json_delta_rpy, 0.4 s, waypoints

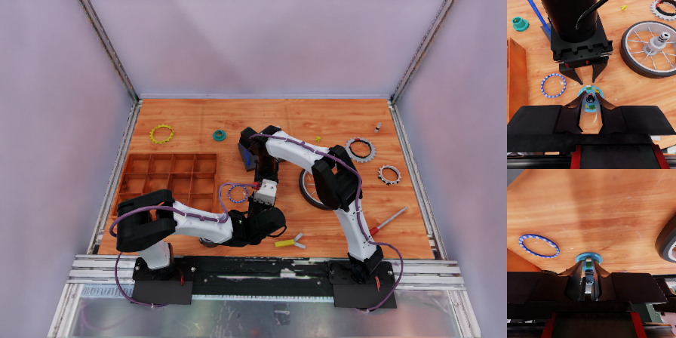R 255 -9 41, -8 -1 -100, -8 -100 1, 24. L 205 -6 67, 88 -22 -43, -25 -97 -2, 21. Camera -181 8 936, 51 3 -86, 2 -100 -2

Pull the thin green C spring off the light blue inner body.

{"right": {"position": {"x": -3.0, "y": -0.4, "z": -10.6}, "rotation": {"roll": -0.1, "pitch": 0.0, "yaw": -0.6}}, "left": {"position": {"x": -0.1, "y": -0.4, "z": -0.1}, "rotation": {"roll": -0.3, "pitch": 0.1, "yaw": 0.1}, "grip": 0.00}}
